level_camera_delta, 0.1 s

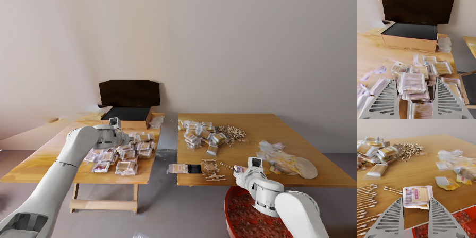R 324 601 493, 22 64 74, 96 1 -29, 64. L -317 520 665, -15 64 75, 98 0 19, 95. Base. Camera 634, 0 50 87, 100 0 0

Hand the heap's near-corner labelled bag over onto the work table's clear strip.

R501502499500500500484 L499500500500500500501 B500500500
